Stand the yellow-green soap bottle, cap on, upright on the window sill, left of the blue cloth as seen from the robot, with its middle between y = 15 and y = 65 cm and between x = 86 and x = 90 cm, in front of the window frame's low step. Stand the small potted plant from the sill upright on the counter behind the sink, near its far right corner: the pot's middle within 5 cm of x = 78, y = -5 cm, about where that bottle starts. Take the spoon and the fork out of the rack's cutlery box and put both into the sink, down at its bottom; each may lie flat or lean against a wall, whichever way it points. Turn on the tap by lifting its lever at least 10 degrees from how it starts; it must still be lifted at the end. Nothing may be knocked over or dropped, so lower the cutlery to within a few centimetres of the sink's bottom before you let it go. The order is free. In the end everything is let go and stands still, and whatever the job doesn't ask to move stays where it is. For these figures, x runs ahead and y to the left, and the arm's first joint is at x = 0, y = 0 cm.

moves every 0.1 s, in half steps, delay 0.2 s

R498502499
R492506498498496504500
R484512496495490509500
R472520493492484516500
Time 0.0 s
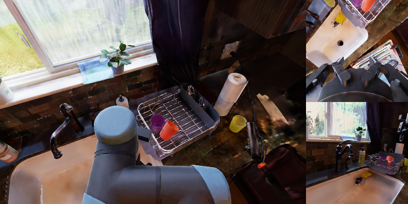C551 R480639292498600502595502469085

R461528489489478526500
R448534487487472534500
R437538486486466540500
R427538485486462549500
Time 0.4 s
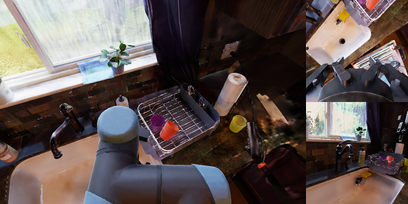C551 R476641292490600499597509476085

R420536486490460555500
R411532489493458563500
R407524493498458571500
R403516501504460576500
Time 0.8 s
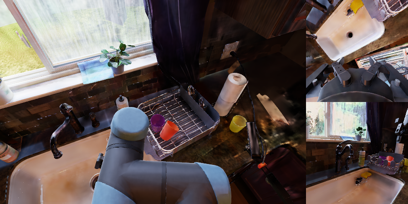C551 R467645290471595491596528491085

R403506509510462581500
R405494519518468585500
R410482531526474587500
R419472544532480588500
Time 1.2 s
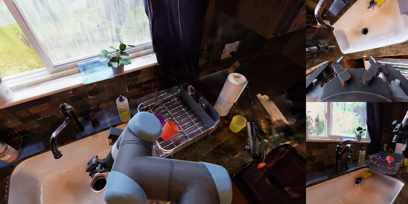C551 R456647291445582485582557507085

R430464559541490588500
R443456572546498586500
R459452585552508582500
R476448596557516578500
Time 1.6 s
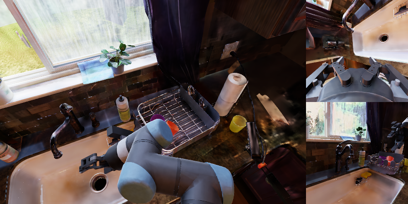C551 R446643296419558490555580523085

R494448605561526571500
R513450612561534565500
R531452616562540556500
R546458617559546548500
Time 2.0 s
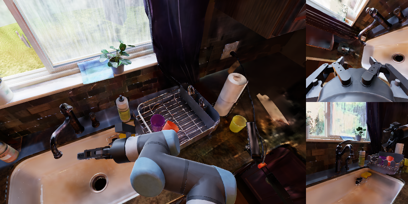C551 R443636308405530506530586541085

R559464615556550540500
R569472611553552533500
R576480603547554526500
R580486594544552520500
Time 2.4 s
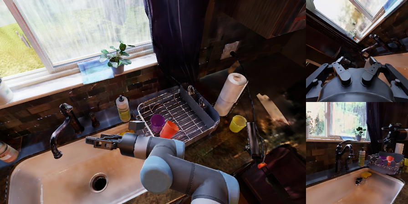C551 R448630322405506529522579557085

R579492583538550514500
R576498572530546511500
R569502559525540508500
R557506547518534505500
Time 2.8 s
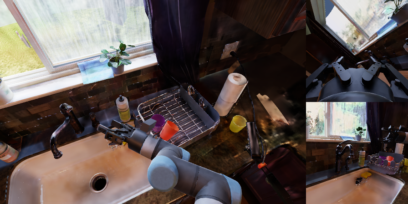C551 R457628333413491548529570566085

R542506532513524502500
R528506521508516502500
R517506511504510502500
R509506505
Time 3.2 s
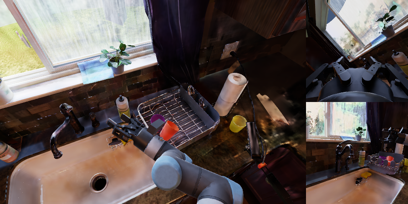C551 R463628338420486558537565567085

R505506503
R502506501
R502506501
R500504500
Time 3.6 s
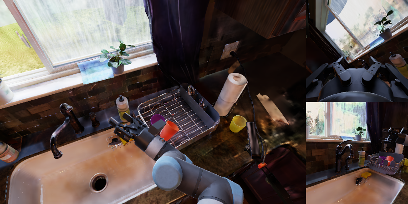C551 R464628339421485560538564566085

hold
hold
hold
hold
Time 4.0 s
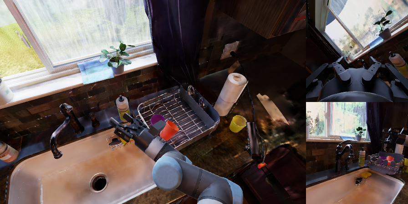C551 R464629339422485560538565566085

hold
R499498502
R499494511502502501500
R498490521505506503500
R495484536511512505500
R494480553512520506500
R493480568516526508500
R492484583517534506500
R492492597516540504500
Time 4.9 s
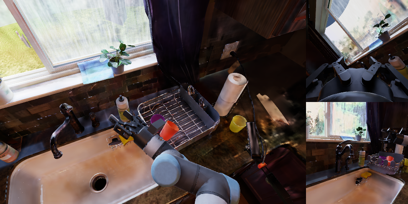C551 R464627344426480564540563566085

R492504606513548500500
R491520612509552496500
R490538614505558489500
R486558612501560480500
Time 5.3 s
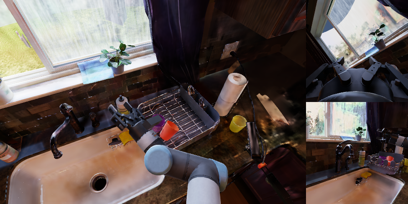C551 R463627355438475574550560562085

R484580606496564473500
R481598596491564464500
R478614583486564457500
R477626569480560450500
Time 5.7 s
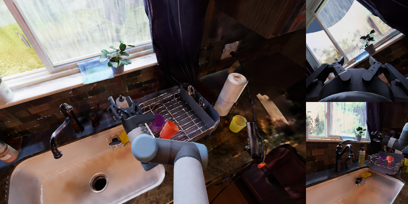C551 R462634369457479588569555547085

R474634552477558444500
R473636536474552440500
R474632520473548437500
R475626505473542437500
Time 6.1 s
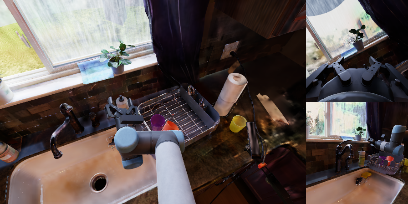C551 R459649377478493597588542522085

R476614495474536440500
R479600487475532443500
R481584484479526449500
R486566484483520458500
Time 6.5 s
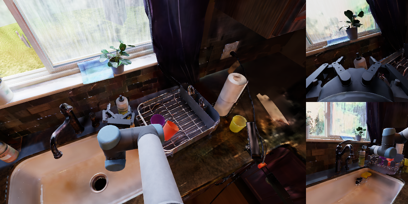C551 R457665378496508600598519503085

R489546486487514469500
R492528489492508480500
R494514495496504489500
R495506497
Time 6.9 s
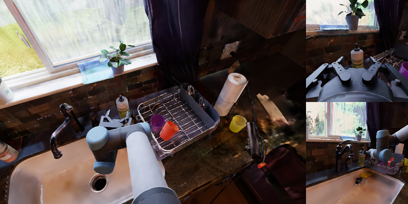C551 R455672376506515599600502494085

R496502500
hold
hold
hold
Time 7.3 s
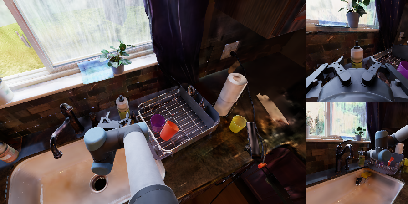C551 R455674375507516599600500493085

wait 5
R503502513
R503504524
R505506534
R506506541
R506508546
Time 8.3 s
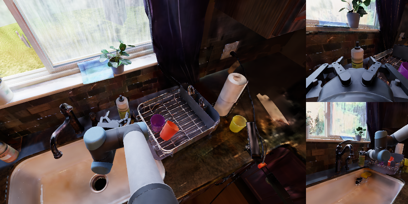C551 R454673377507515599600500493085

R507508548
R507510548
R506508537
R506508537
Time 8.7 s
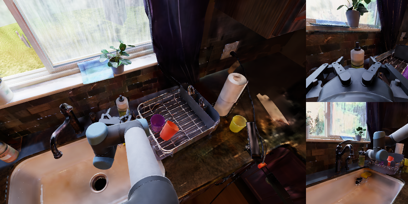C551 R455674382507515599600500493085

R505508538
R505508543
R506510546
R507510548
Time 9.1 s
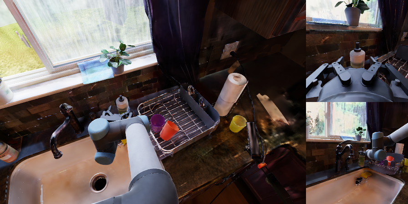C551 R455675387507515599600500493085

R509510549
R507508539
R506508532
R506506528
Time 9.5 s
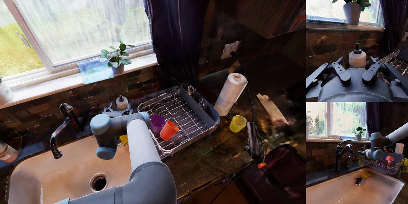C551 R456676393507515599600500493085

R506506523
R504506522
R504504518498500499460
R504504511498500499460
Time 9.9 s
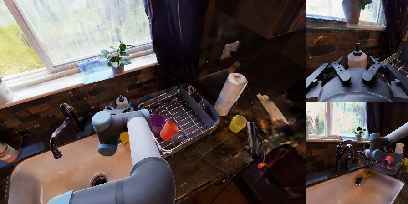C551 R456676396507515599600500493085

R504504506498500499460
R503502504
R504502502498500499460
R504502502498500499460
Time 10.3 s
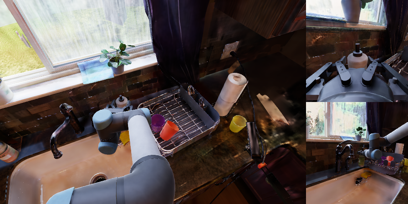C551 R456676397507515599600500493059

R504502502500500500460
R504502502500500500460
hold
hold
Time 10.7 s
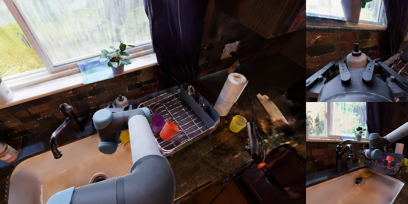C551 R456676397507516599600500493059

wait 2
R499484497
R499464497
R497422496
R495380497
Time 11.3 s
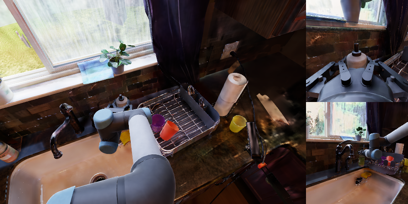C551 R457676397507516599600500493059

R483344494500492500490
R474320489502484501490
R476352490502486501490
R467346486502482501490
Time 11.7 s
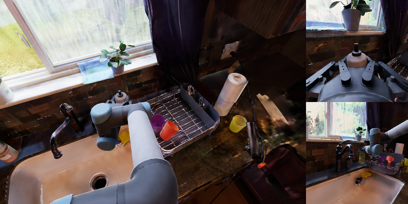C551 R456664397505517598600499495059

R460342482502480501490
R448330478502476501490
R456360480502480501490
R449354477502478501490
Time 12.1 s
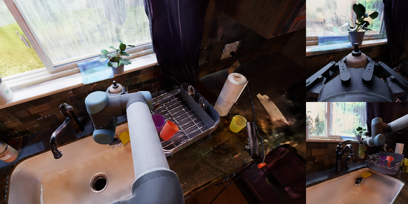C551 R452646396497517599600500503059

R440350472502476501490
R429338468502472501490
R440368472504476502490
R433362468504474502490
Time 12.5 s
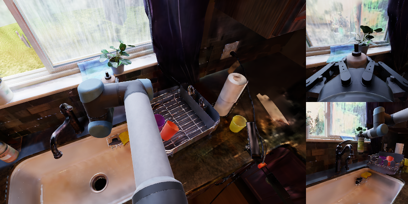C551 R446630394488517598599500512059

R426356465504474502490
R416344462503472499490
R431370468503478499490
R428364466503476499490
